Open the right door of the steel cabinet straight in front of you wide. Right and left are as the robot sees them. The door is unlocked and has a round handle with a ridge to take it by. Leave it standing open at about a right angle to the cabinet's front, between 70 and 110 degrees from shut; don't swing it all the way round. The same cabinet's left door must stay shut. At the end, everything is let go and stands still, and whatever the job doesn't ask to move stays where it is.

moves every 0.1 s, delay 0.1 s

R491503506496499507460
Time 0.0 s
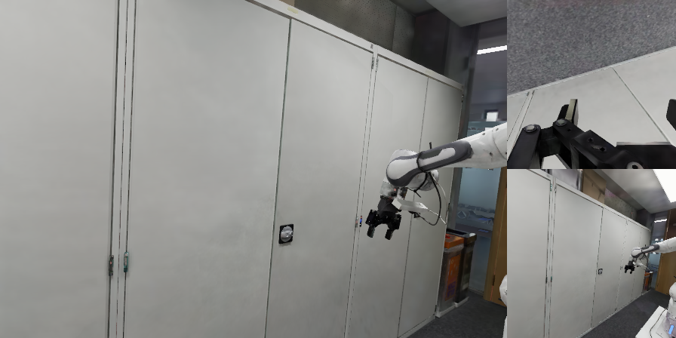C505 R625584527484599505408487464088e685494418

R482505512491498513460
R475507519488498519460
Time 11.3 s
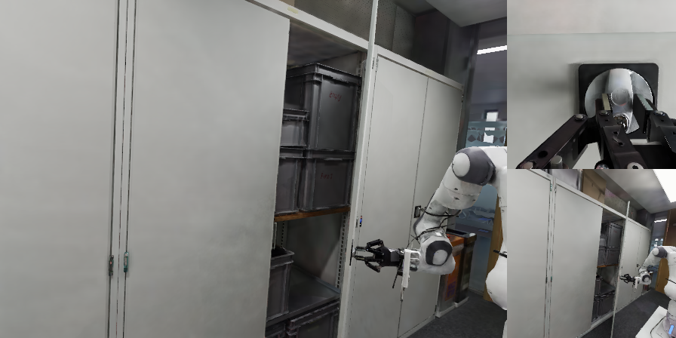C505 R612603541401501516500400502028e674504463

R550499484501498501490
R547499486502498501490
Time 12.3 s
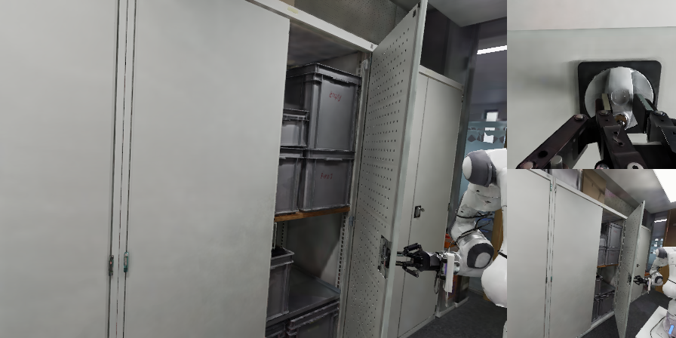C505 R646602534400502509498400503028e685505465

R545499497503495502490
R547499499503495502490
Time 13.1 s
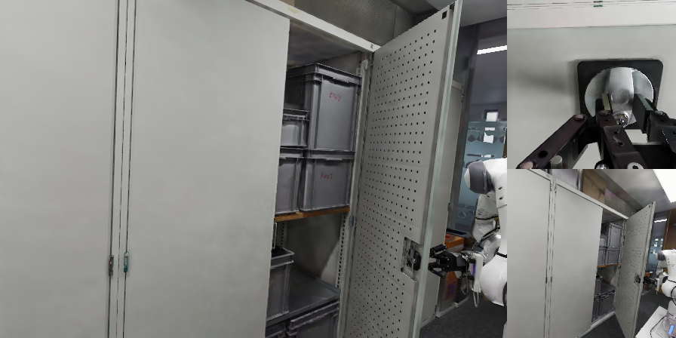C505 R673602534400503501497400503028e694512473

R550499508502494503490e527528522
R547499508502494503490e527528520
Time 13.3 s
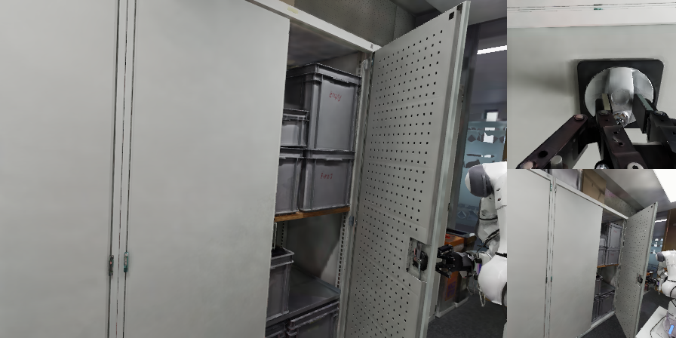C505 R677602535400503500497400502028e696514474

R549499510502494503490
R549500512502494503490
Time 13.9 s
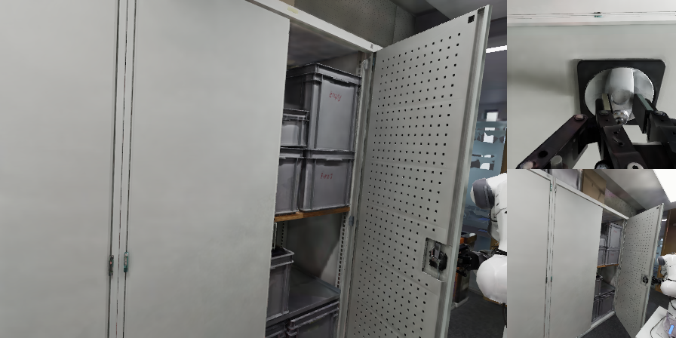C505 R699602539400503495497400501028e707525481

R546500517501493503490
R547500519501493503490
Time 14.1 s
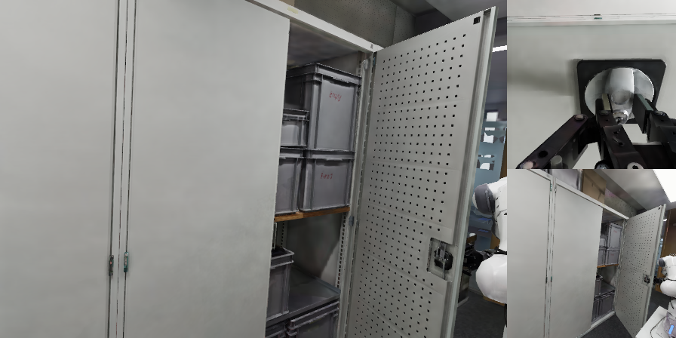C505 R705602541400503493497400502028e711529483

R539500517501494503490
R538500518502494504490
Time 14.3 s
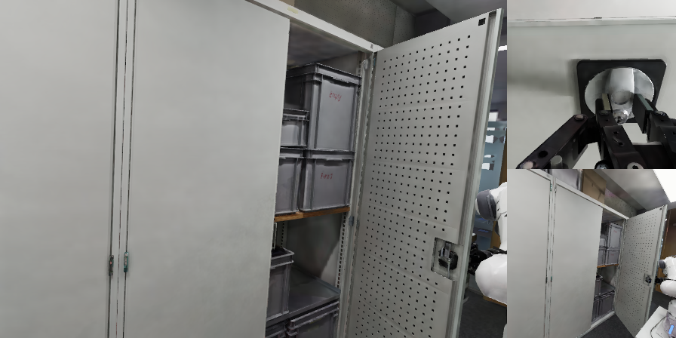C505 R710602543400503491497400502028e714533484

R538500518502494504490
R534500518502495504490
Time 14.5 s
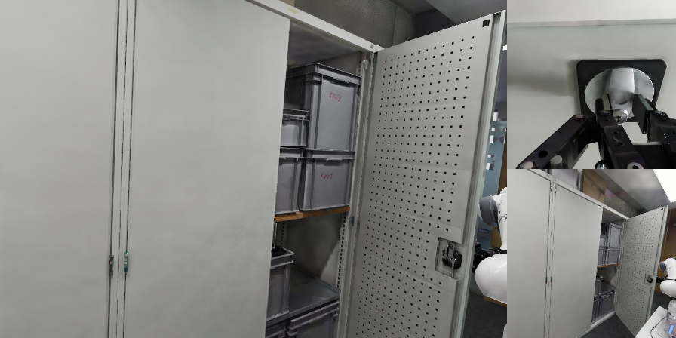C505 R715602545401503489497400502028e718538485

R531500517502496504490
R524500514502496504490
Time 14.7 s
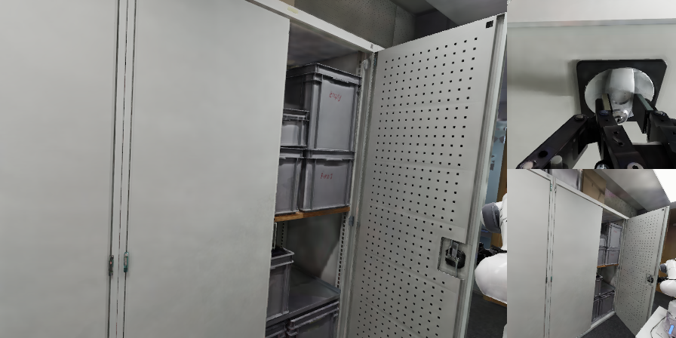C505 R721602548401503487497400502028e722545486

R518500511502496504490
R511500507502496503514
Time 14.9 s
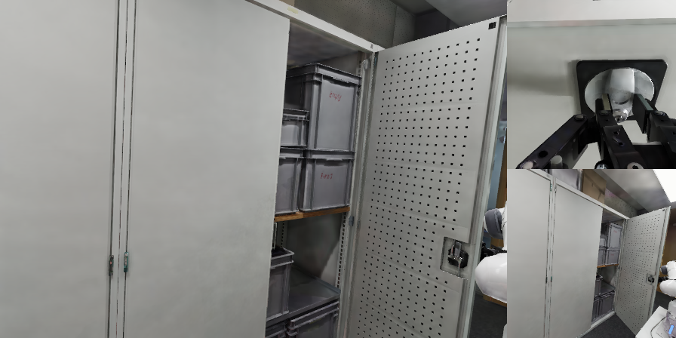C505 R725602550401503486497400502028e725549486

R507500505502497503514
R504500504502497503514
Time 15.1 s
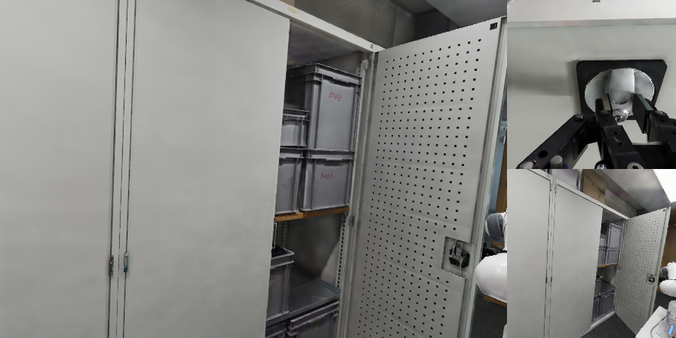C505 R726603551401503486497400502032e727553486

R503498503502497504506
R512494504503500504520
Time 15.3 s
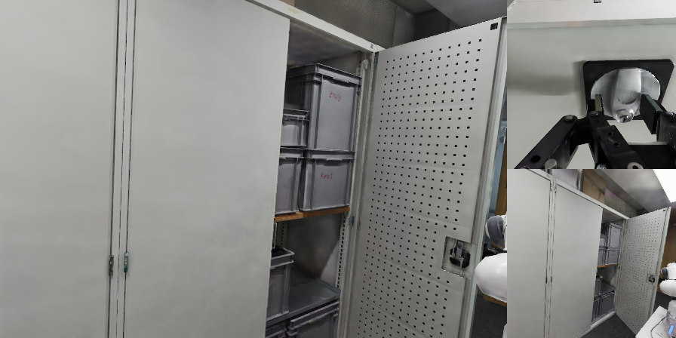C505 R727604551401503485497400503042e727554486

R522493505503503504520
R536482500503507503540
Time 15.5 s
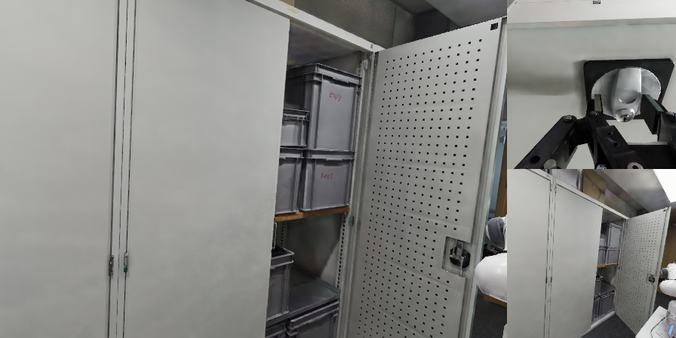C505 R727604551401503485497400503044e728556486

R547471494503510504534
R537471493504507504525
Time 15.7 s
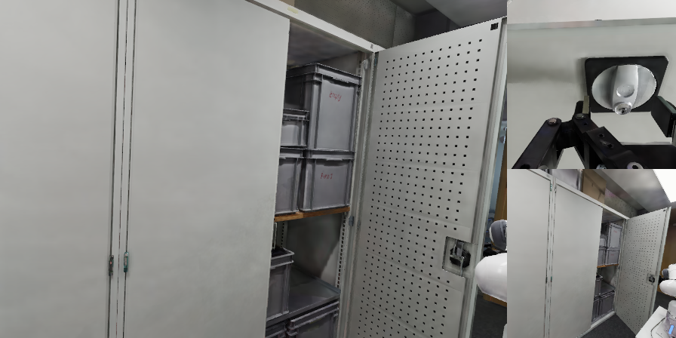C505 R733604552401503490497400504068e731558484

R522475495504503504515
R506482498504499504505
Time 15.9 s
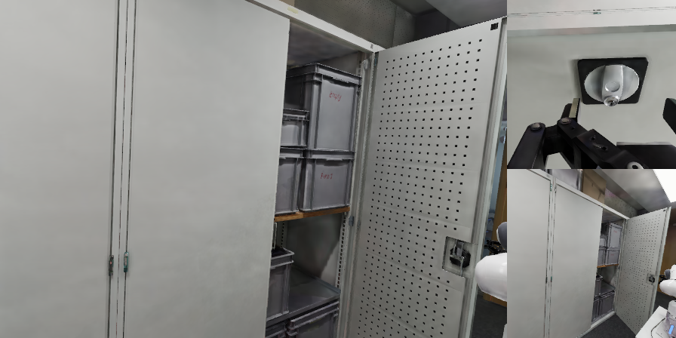C505 R741601550400503496497400503086e734558481

R495486502503497503500
R492488503503497504500
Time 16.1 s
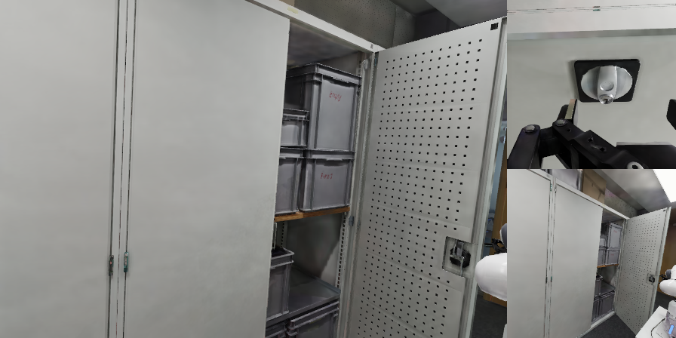C505 R742600550400503497497400503088e735558480

R493489502503497503500
R496492501503498503500
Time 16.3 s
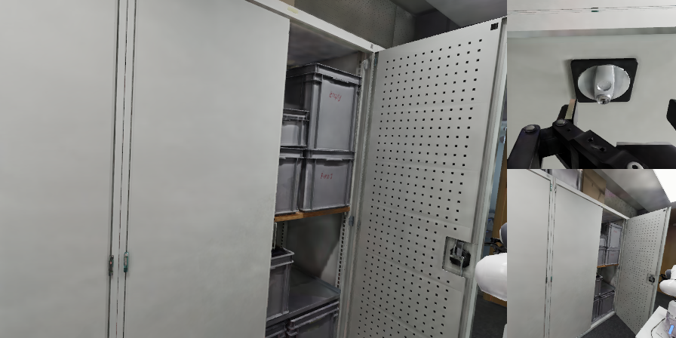C505 R741599550400502496498400502088e735558480

R498495500
hold
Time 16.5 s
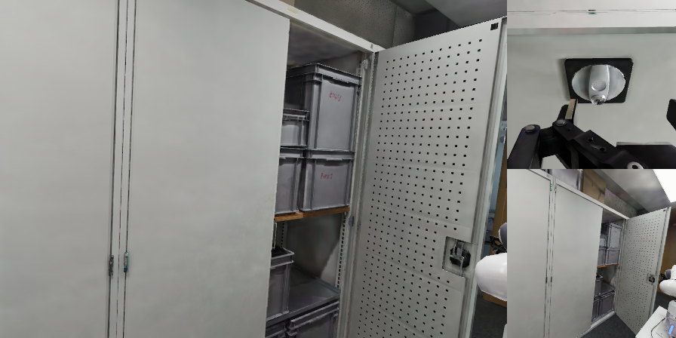C505 R740597551400500495500400501088e735558480

hold
R502501499
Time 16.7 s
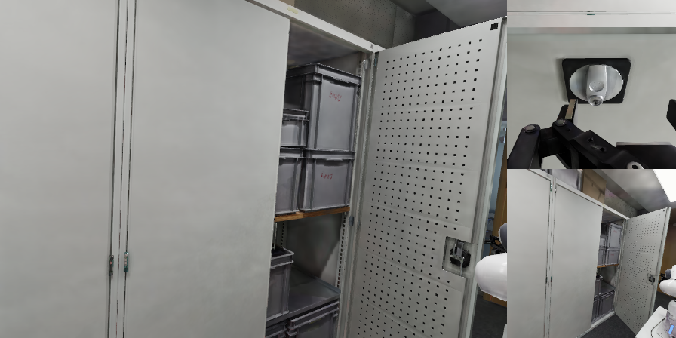C505 R740597551400500494500400500088e735558481

R502501499
R502500499
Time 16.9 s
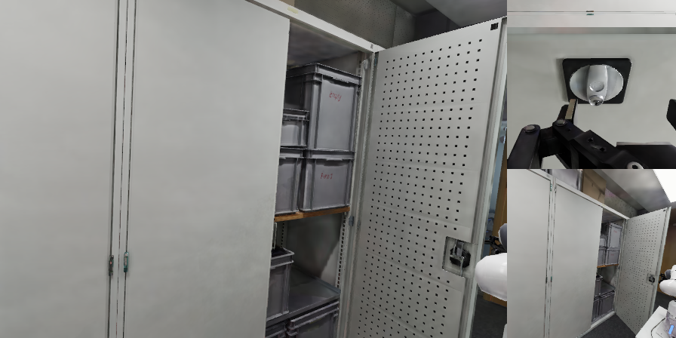C505 R740597551400499494501400500088e735559481

R502500499
R502500499
hold
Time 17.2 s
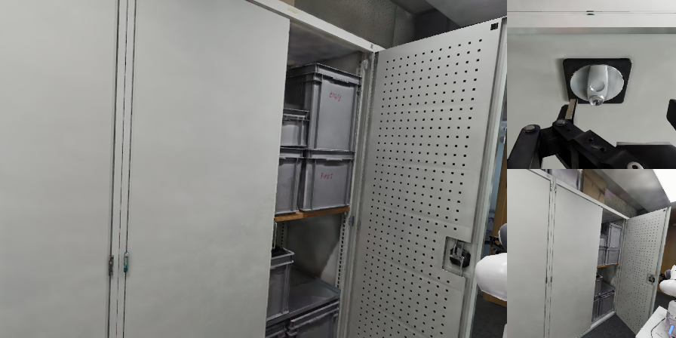C505 R740597551400499494501400500088e735559481

hold
hold
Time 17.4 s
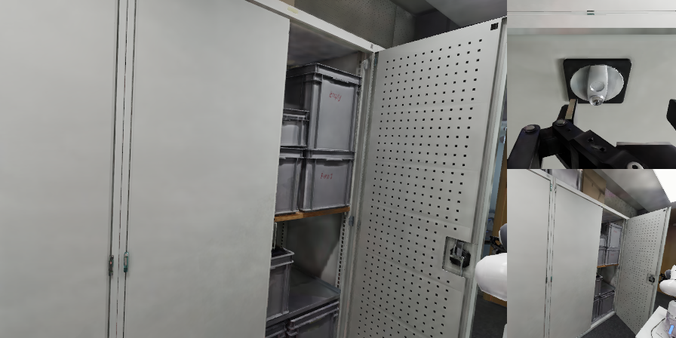C505 R741597550400500494500400500088e735559480

hold
hold
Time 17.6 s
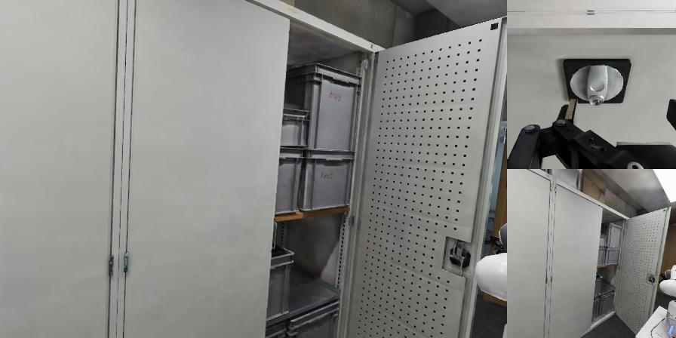C505 R741597550400500494500400500088e735559480

hold
hold
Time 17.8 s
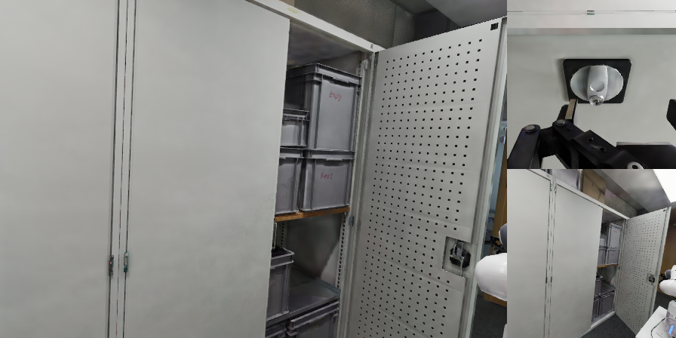C505 R741597550400500494500400500088e735559480

hold
hold
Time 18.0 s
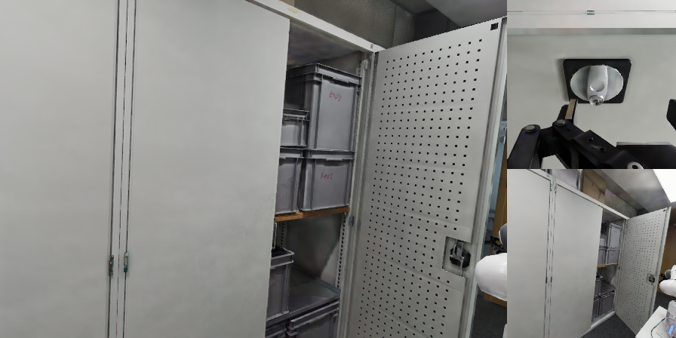C505 R741597550400500494500400500088e735559480

hold
hold
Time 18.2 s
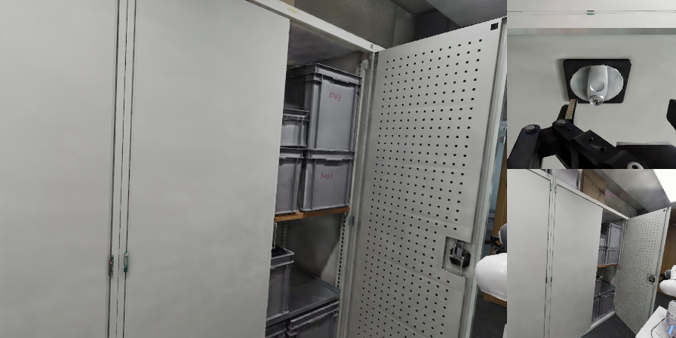C505 R741597550400500494500400500088e735559480

hold
hold
